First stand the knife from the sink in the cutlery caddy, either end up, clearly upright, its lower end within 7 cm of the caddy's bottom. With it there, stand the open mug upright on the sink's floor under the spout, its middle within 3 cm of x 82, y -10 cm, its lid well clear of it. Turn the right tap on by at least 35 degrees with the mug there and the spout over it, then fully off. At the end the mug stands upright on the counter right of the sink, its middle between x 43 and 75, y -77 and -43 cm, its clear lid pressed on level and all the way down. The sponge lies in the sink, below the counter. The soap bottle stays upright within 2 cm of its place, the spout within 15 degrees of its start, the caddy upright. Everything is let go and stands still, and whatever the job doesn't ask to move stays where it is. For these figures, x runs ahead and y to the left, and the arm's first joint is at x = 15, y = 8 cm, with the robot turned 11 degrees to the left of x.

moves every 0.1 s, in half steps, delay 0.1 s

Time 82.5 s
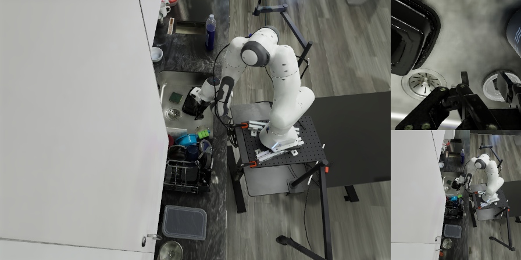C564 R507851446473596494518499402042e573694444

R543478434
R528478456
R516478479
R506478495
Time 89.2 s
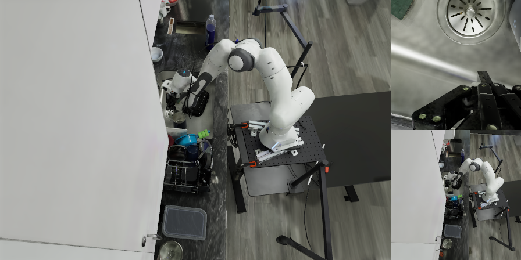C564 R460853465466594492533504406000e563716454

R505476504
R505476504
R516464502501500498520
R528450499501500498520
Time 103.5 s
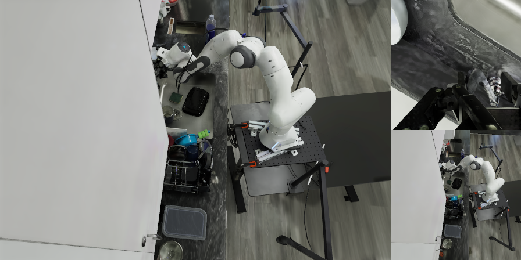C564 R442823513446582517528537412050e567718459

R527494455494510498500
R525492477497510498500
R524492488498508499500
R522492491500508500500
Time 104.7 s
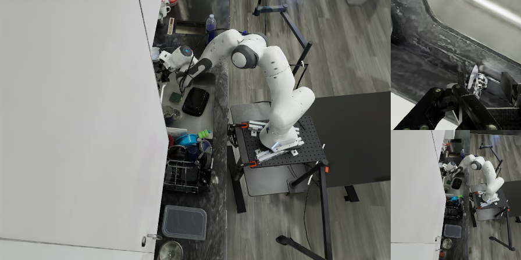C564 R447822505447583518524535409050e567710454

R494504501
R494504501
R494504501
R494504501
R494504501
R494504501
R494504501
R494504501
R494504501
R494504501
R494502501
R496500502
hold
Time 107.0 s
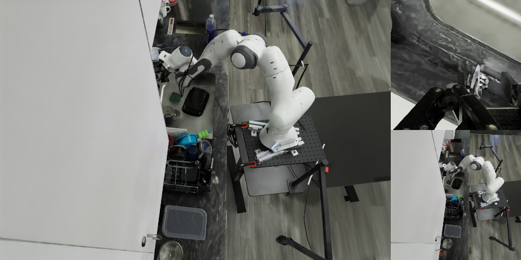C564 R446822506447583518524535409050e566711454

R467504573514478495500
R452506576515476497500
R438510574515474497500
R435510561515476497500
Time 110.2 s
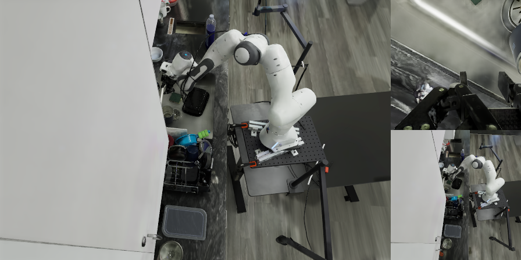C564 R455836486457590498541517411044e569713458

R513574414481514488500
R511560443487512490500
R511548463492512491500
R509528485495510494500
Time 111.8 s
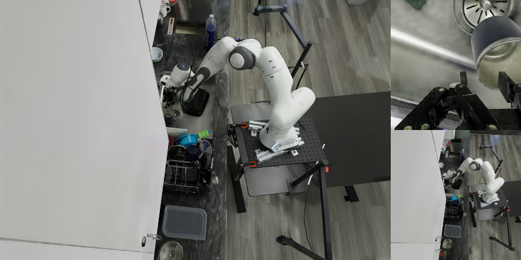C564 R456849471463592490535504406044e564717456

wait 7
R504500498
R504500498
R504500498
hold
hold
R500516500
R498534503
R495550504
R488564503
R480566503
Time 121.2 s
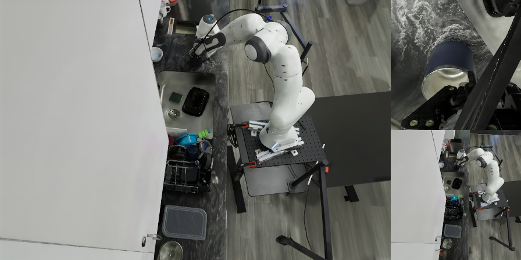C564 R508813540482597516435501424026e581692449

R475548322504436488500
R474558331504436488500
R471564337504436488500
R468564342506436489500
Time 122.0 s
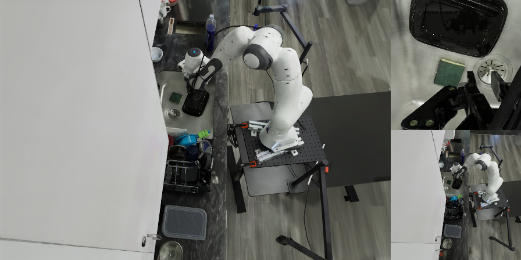C564 R494833483491600504498503400026e574689438

R452580352503436492500
R451582354503436492500
R449584360502442494500
R444588369501448496500
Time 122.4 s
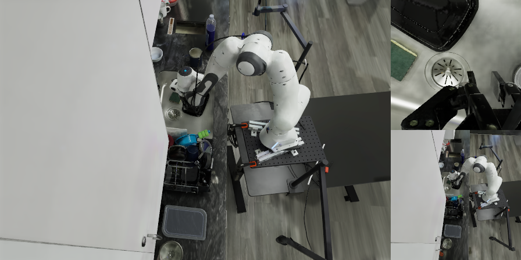C564 R488844459497600500530501404026e565695434

R445590387501456498500
R449594403501464498500
R454586422503472500500
R460578437502478501500
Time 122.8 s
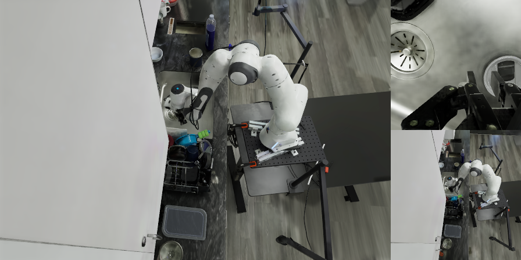C564 R483857439501600499548498413026e556703429

R466558459503484502500
R471544475505488504500
R478526493504490505500
R483514502504494505500
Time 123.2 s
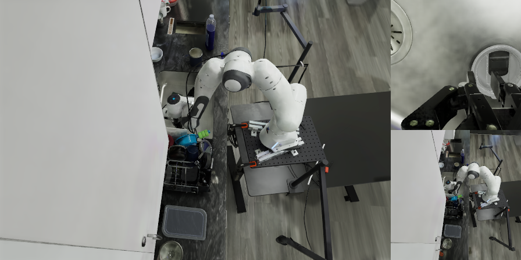C564 R479865430503600498554497416026e550710427

R487506507504494505500
R490504507504496505500
R492502507505496504500
R494504505505496504500
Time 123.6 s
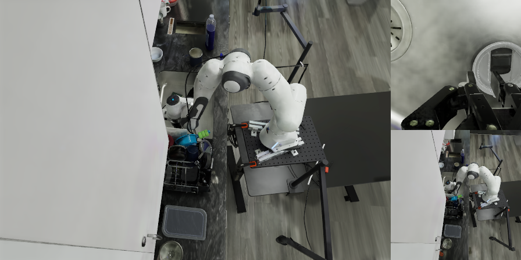C564 R478866430502600498555497417026e549711427

R495504506505496504500
R496504502
hold
hold
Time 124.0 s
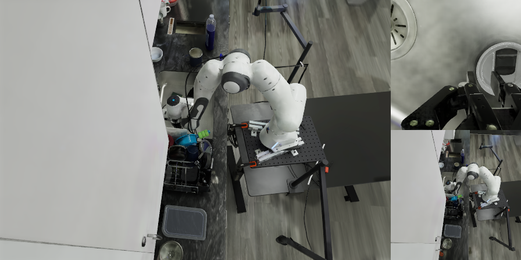C564 R477866431501600500557499418026e549712426

hold
hold
hold
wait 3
R500516497
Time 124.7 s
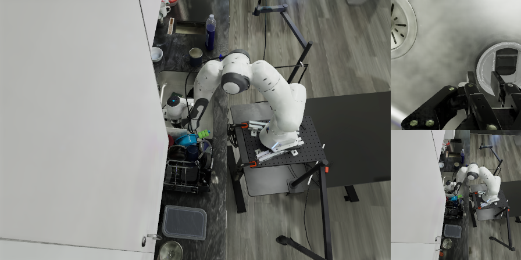C564 R477867431500600500557500418026e549712426

R498534496
R496550495
R494560495
R491552498
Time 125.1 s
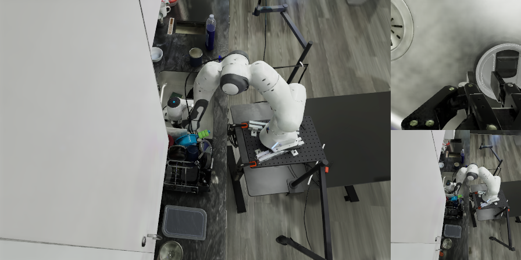C564 R478869431500600500557500418026e548713426

R490542500
R492530501
R492522501
R493514502500500500474
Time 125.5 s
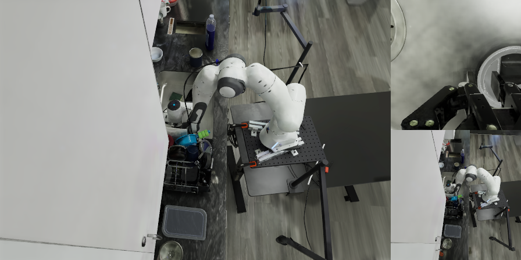C564 R478876430501600500557500418026e545719426

R494512501500500500474
R494512501500500500477
R496508502500500500486
R499510502500500500491
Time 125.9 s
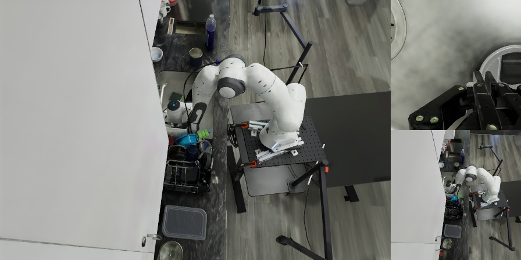C564 R477875430500600500557500418009e545719425

R499510502500500500491
R499510502500500500491
R499510502
R499510502
R499510502
R499510502
R499494504
R502476507
R506442515
R512410524500504500491
R524382551500512500491
R541366574498520499491
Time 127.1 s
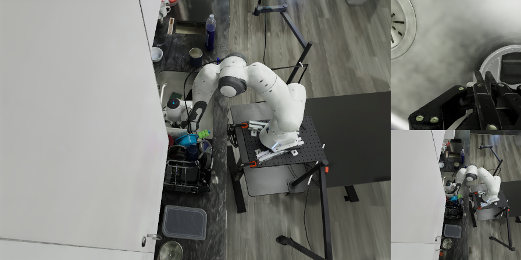C564 R475870432498600501556502417009e547715426

R556360601497532498491
R565360616496540499491
R569364621494544501491
R567370620494546501491
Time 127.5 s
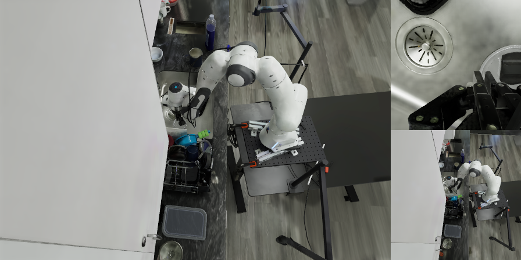C564 R478853450496600503543504410009e556703430

R568376618494548501491
R565382618494550501491
R566390621496552502491
R565396623495554504491
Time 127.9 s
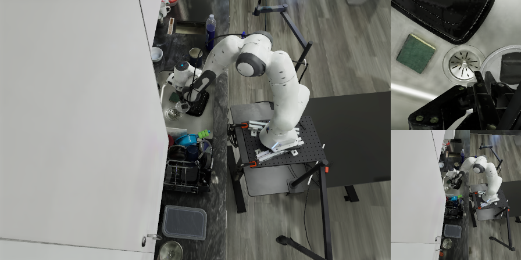C564 R485836472494600505519506402009e567693434

R565404626495558504491
R564410627494558505491
R559414631494560505491
R554418633492560507491
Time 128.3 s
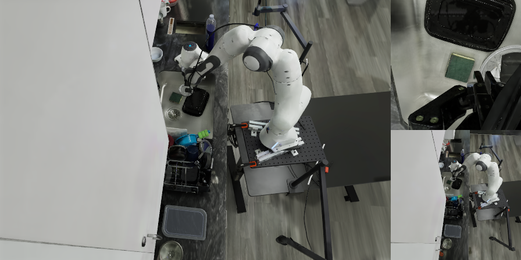C564 R494822495493599508489507401009e575687436

R550420635494562508491
R548422635494562508491
R545426635494560508491
R542428636492560507491
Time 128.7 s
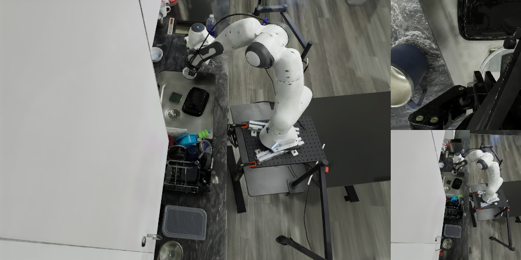C564 R502810518492599511458507410009e579686439

R538448638492554507491
R532470643492548507491
R525502638492540507491
R517526632492532507491
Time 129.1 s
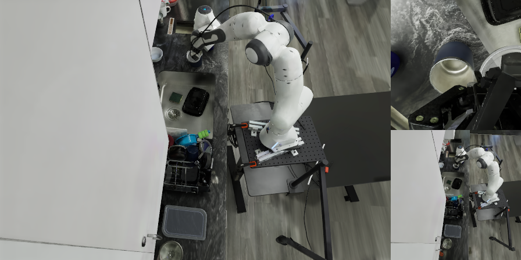C564 R510800540492599514434505425009e580688443

R509536613492524504491
R503538598492518504491
R495530572492512504491
R493520552492510504491
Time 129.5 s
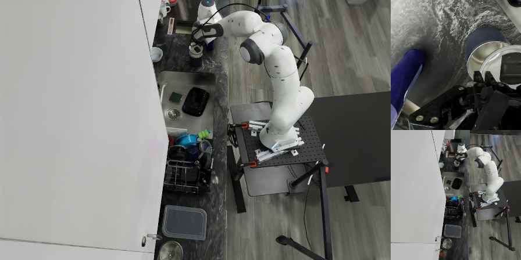C564 R515804558492599515425505434009e578697452

R491512528492506504491
R490506513492502504491
R490504503492500504491
R492502497492500504491
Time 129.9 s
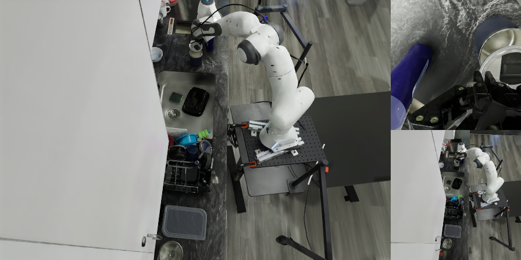C564 R514805563493598516423505436009e577702456

R494504495492500504491
R495504494492500504491
R496504495493500502491
R497504498
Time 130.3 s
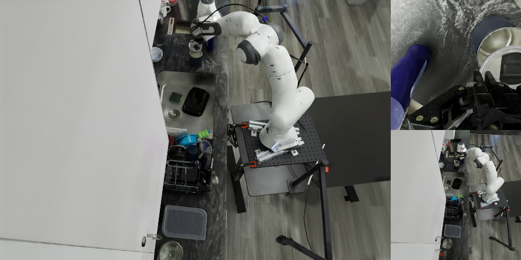C564 R514805563492599514422503437009e576702456

hold
hold
hold
hold
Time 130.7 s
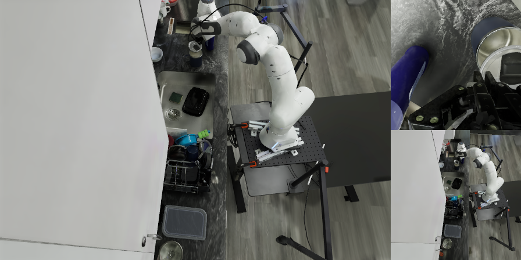C564 R514806563492599513422501437009e576703457

hold
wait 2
R504510498505500504491
R506522495508500506491
R508532493511500509491
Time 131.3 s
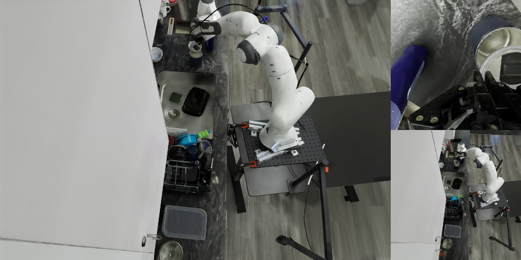C564 R513806563491599513423501436009e576703457

R511538489511500509491
R512530484508500506491
R513520483505500504491
R514508478
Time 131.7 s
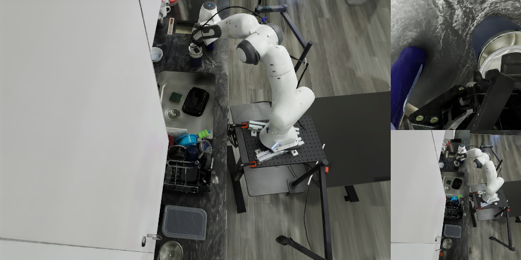C564 R514812563488598516423501436009e576703457

R517502475500500500491
R519500472498500499491
R520500470495500496491
R518502473492500494491
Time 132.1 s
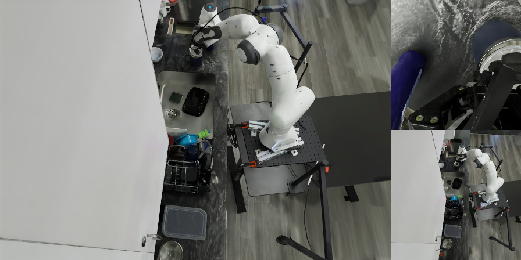C564 R515814562488598516423501436009e576703457

R513504480490500493491
R509504489489500491491
R504504498490500490491
R502508507490500490491
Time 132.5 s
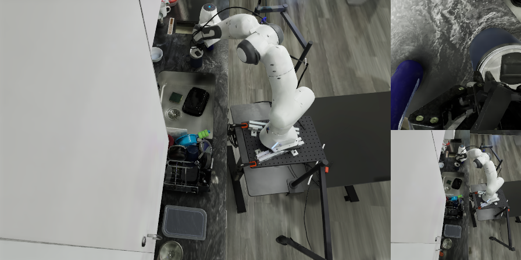C564 R516815559491599510423499436009e576703457

R500514513491500488491
R498518516491502488491
R497520518490502487491
R497518518493502487491
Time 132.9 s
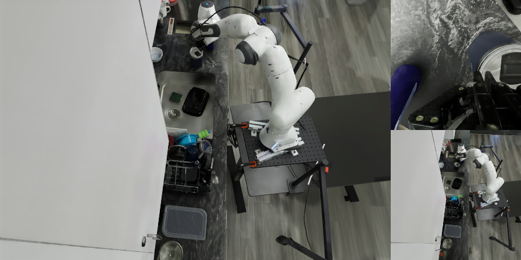C564 R516816558494600503424498435009e575707459

R498518519494502488491
R499514517499502489491
R501514516502504491491
R502510514503504492514
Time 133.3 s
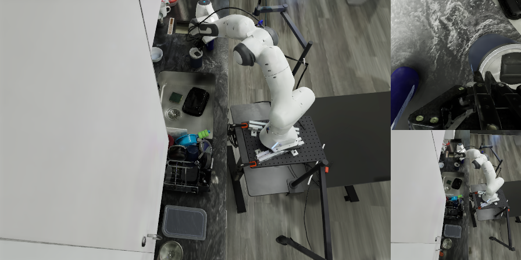C564 R515817559497600498424497435009e574712462

R503510512503504492514
R504510511505504494513
R505510509505504494505
R507506508504504495500
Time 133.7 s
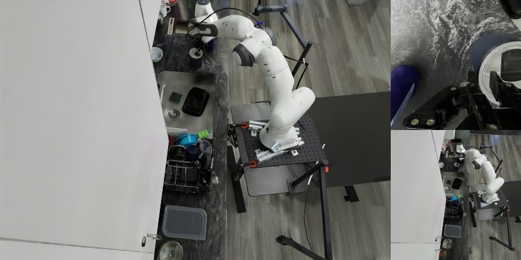C564 R515817560498600498424497435022e574714462

R505506504504504495500
R503506502
R502506501
R503506500
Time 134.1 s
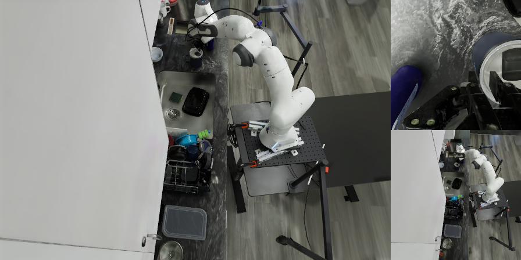C564 R515817561500600499423499436022e574714463

R503506500
R503506500
R503488500
R503470500
R502436497505500504529
R500402493508500506529
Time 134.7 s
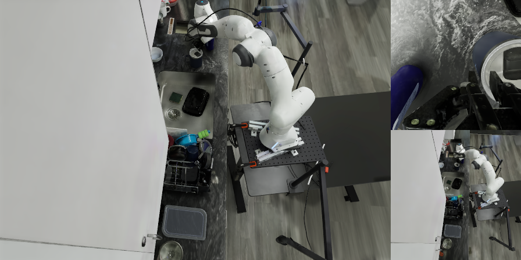C564 R515817561500600500423500436023e573714462

R499386489513500513540
R497382480518498516540
R502404471515498517540
R507428465512498514536
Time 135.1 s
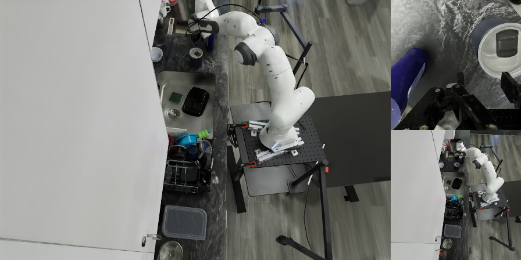C564 R513804564495600508423501437056e575708459

R512454464505498509527
R513472467502498507519
R511482473502498504510
R508484476
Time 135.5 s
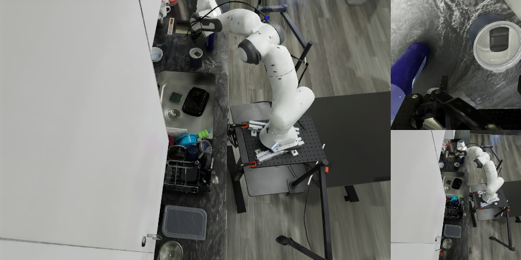C564 R513799562492599511422501437087e577701455

R506484479
R506480479
R507482480
R509490482
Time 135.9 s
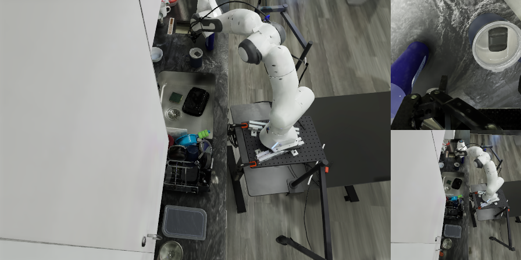C564 R513798562491599513422501437088e577700455

R508500486
R505508491
R500510497
R496508502
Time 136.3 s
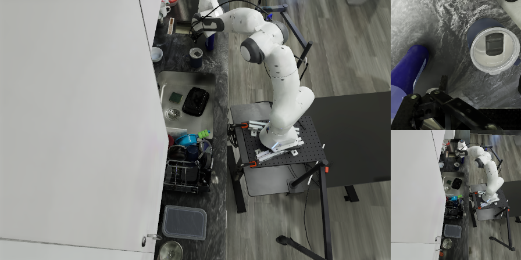C564 R515796559491599512423501436088e579696452

R495504504
R495500506
R495500506
R495500506
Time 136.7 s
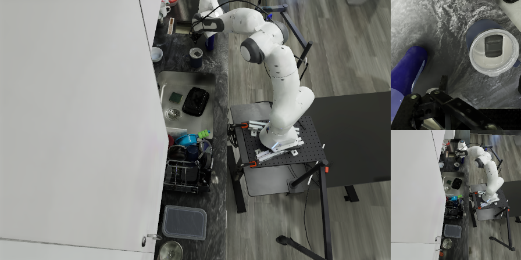C564 R514797559490599512423500436088e579696452

R495500506
R495500506
R497502508
R498502506
R499504504
R498504503
R499504502
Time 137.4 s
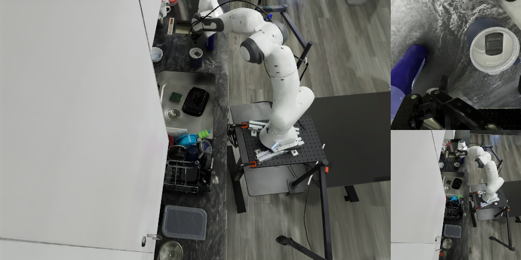C564 R514796559490599512423500436088e579697453

hold
hold
hold
hold
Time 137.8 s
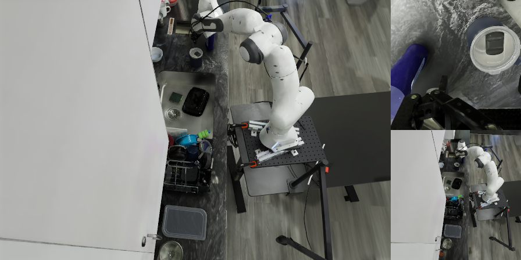C564 R514797560490599512423501436088e578697453

hold
hold
hold
hold
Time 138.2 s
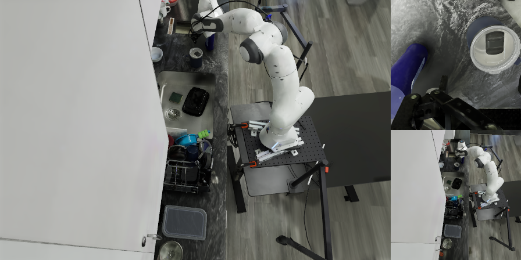C564 R514797560490599513423501436088e578697453

hold
hold
hold
hold
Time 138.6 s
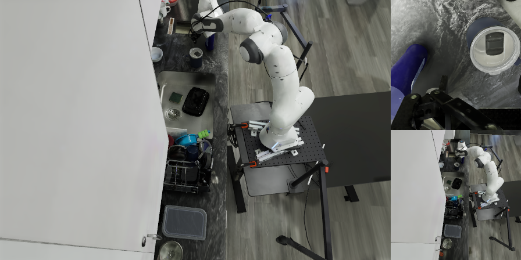C564 R514797560490599512423500436088e578697453

hold
hold
hold
